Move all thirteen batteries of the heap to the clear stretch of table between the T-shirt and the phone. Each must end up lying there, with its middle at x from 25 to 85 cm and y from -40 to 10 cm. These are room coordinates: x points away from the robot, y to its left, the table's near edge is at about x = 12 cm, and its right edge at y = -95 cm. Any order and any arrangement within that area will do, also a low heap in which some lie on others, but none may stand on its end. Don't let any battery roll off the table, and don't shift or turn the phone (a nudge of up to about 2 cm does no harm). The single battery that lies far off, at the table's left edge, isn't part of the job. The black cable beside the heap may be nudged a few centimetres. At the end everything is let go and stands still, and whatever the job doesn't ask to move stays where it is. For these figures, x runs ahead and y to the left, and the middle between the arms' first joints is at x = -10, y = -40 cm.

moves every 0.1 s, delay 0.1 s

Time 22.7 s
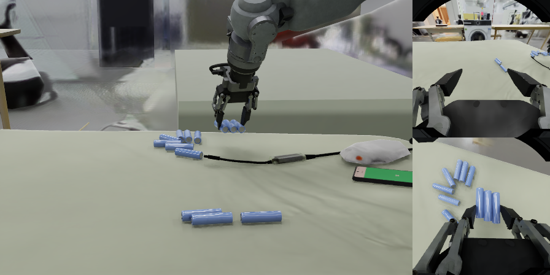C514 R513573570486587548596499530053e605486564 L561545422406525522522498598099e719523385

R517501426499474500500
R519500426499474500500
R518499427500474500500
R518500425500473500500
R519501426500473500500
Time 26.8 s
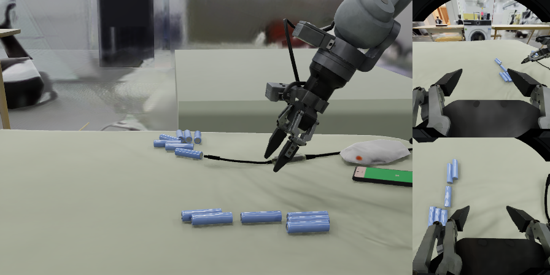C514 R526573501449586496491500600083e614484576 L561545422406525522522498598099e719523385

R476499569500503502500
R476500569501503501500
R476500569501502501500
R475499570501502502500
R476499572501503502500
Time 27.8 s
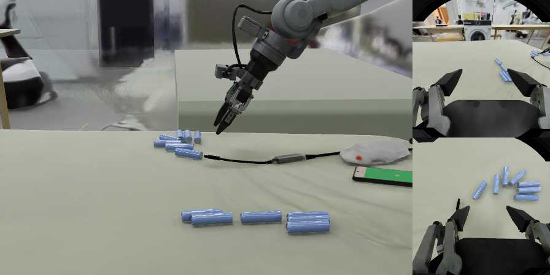C514 R502574567444583498496500600083e625475589 L561545422406525522522498598099e719523385

R480503562501503501500
R483502555501503502500
R489502538
R494502527
R497501512
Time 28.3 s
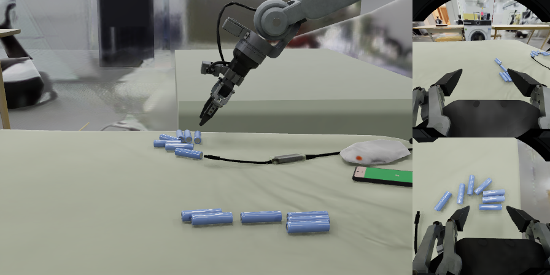C514 R494575591443582500499500600083e620475585 L561545422406525522522498598099e719523385

R499500505
hold
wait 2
R499507500
R498514499
R499519499
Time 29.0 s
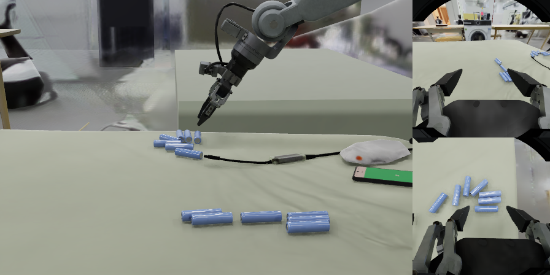C514 R493577593442582500499499600083e618477583 L561545422406525522522498598099e719523385

R499519501
R499516502
R500514502
R500511502
R500509502
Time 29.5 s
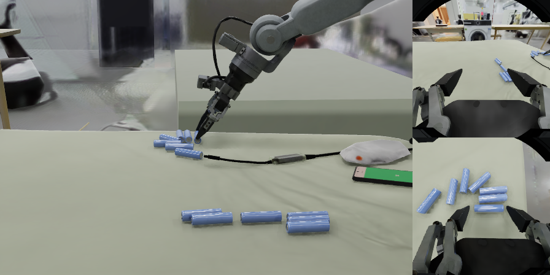C514 R492584592443582500499500600083e615481578 L561545422406525522522498598099e719523385

R500505502500500500476
R501502501500500500476
R501501501500500500482
R501501501500500499494
R501501501500500499494
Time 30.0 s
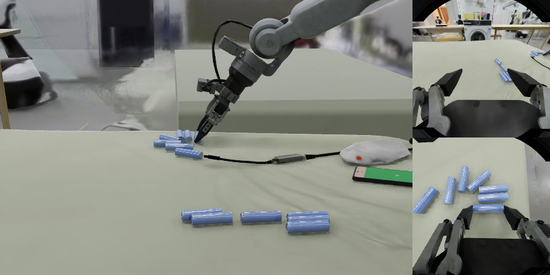C514 R492586592443582500499500600065e614482577 L561545422406525522522498598099e719523385

R501501501501500500494
R501501501501500500504
hold
hold
hold
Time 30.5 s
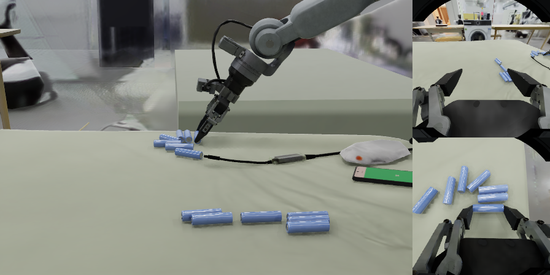C514 R492586593443582500499499600065e614482578 L561545422406525522522498598099e719523385

R501494500
R501488500
R500476496
R499468492
R503469477
R509475464498498501500
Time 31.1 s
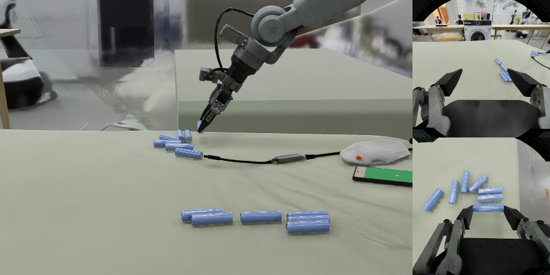C514 R494578592444583502500497600065e618477583 L561545422406525522522498598099e719523385

R517486445498497501500
R522492437499497501500
R527497428498496501500
R527497428498497501500
R528497430498497500500
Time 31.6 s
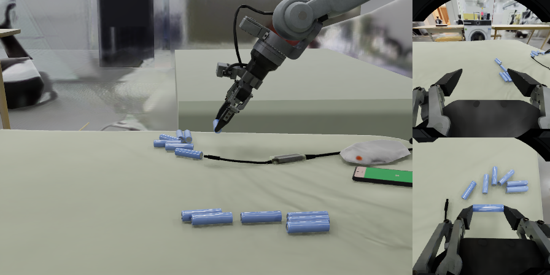C514 R505574568443582501498498600065e627474590 L561545422406525522522498598099e719523385

R528496430498497501500
R528496432499497501500
R530498431499497500500
R528497431498497500500
R529497430498497500500
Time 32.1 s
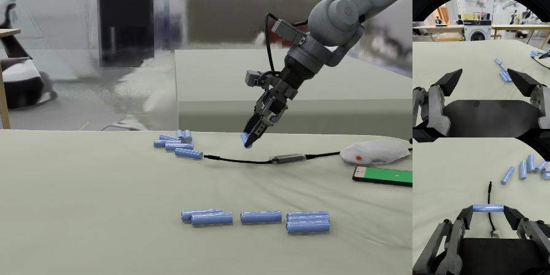C514 R520574536443582499495498600065e628478590 L561545422406525522522498598099e719523385

R528497433
R529497432499497501500
R530497433499497501500
R531498434e488528476
R531499433498498499500e488532471
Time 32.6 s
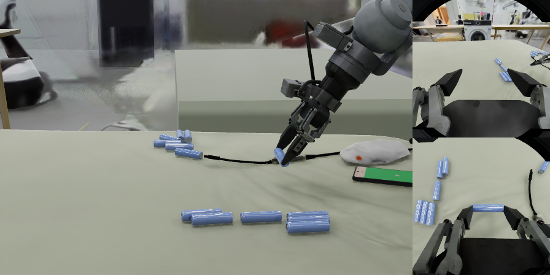C514 R534573504443582498492497600065e621485581 L561545422406525522522498598099e719523385

R529498433498498500500
R527502436
R528508437499498500500
R525515450
R518518462499499500500e499525471
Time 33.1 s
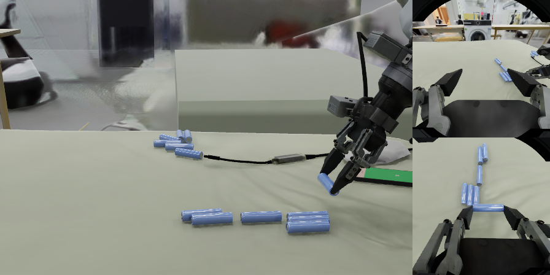C514 R549576472443582495489499599065e613499564 L561545422406525522522498598099e719523385

R510520480e504520482
R506520489
R500514497
R500510498
R499504499500500500514
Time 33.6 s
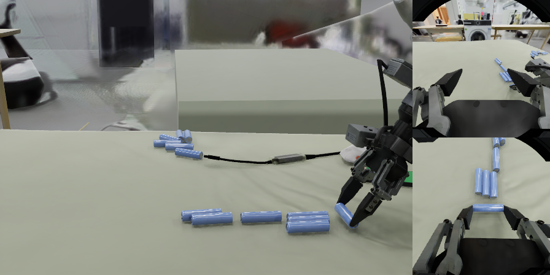C514 R553585464443582494488499599065e614507556 L561545422406525522522498598099e719523385

R499501499500500500512
R499499499499500500509
hold
hold
hold
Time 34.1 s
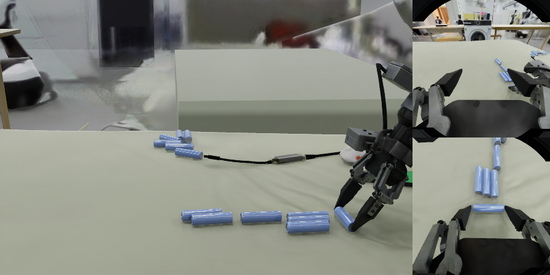C514 R553586464443582494488499599076e614507556 L561545422406525522522498598099e719523385

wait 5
R500493500
R500487500
R495478507500500501507
R492474515500500501507
R483475531500500502505
R478479541
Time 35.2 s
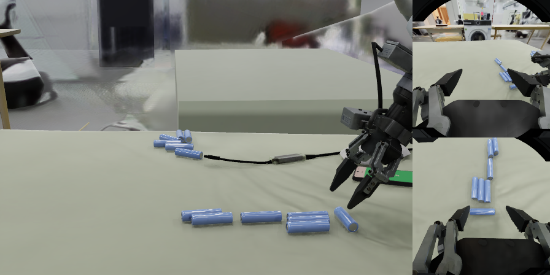C514 R551577469443582494488500599082e614503561 L561545422406525522522498598099e719523385

R472489556500501503500
R469495561500501504500
R469500567501501503500e529487537
R467500567501501503500e529489532
R467501568500502503500
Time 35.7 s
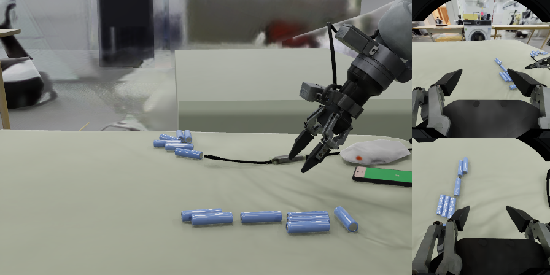C514 R536572497438578493488500599082e624493580 L561545422406525522522498598099e719523385

R468502568500501503500
R467501569501501503500
R466500570501502503500
R466500570501502503500e515493511
R466501571501502503500e512496508
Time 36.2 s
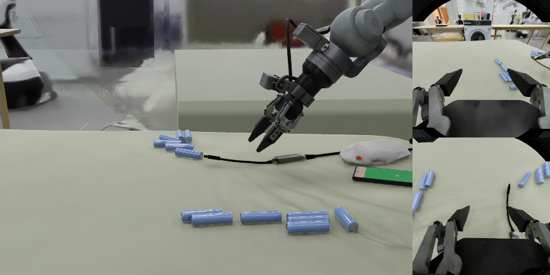C514 R520572529434575492488500599082e633485591 L561545422406525522522498598099e719523385

R468502570500502503500
R468503572501502503500
R467502573501502503500
R467503573501502503500
R468505572501502503500
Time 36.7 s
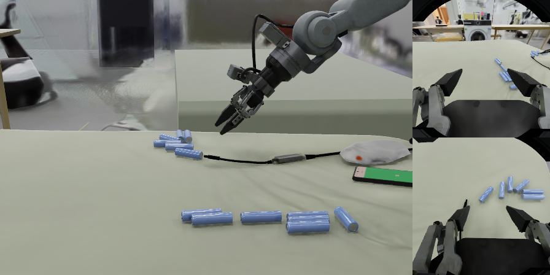C514 R503572562430571492489500599082e635483592 L561545422406525522522498598099e719523385

R468506571501503502500e483511486
R473507564501503502500e481513483
R477506556500503502500
R486506540
R491503528
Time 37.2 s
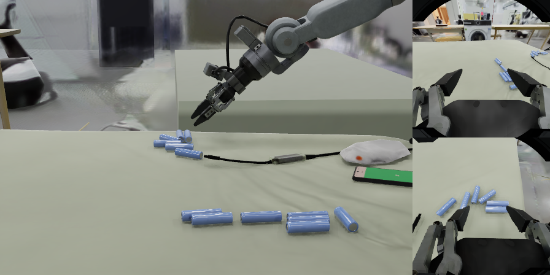C514 R489574590426567492490500599082e627486586 L561545422406525522522498598099e719523385

R496503513
R499502505
hold
hold
hold
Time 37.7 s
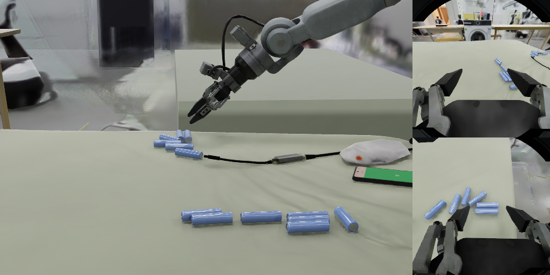C514 R487575595426567494491500600082e623487583 L561545422406525522522498598099e719523385

R499509499
R498516499
R499519499
R500519503
R500515503
R501514503
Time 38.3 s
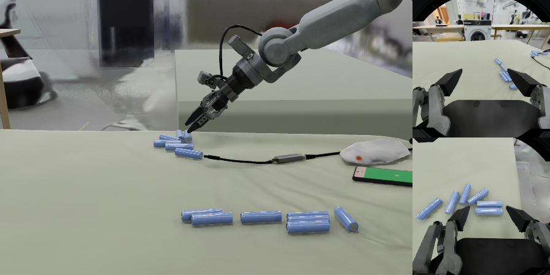C514 R486581594426567493491500600082e620490578 L561545422406525522522498598099e719523385

R501511503
R501510502
R501508502
R501508501
R501506501500500500476
